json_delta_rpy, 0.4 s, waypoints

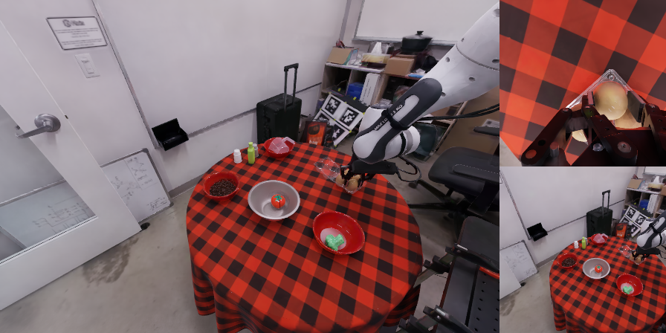R 519 -264 47, 0 -1 -100, 80 60 -1, 43. Camera 359 437 644, 59 -51 -63, -68 -73 -5

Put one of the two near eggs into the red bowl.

{"arm": {"position": {"x": -7.6, "y": 5.2, "z": 82.3}, "rotation": {"roll": 0.4, "pitch": -0.1, "yaw": 0.0}, "grip": 0.03}}
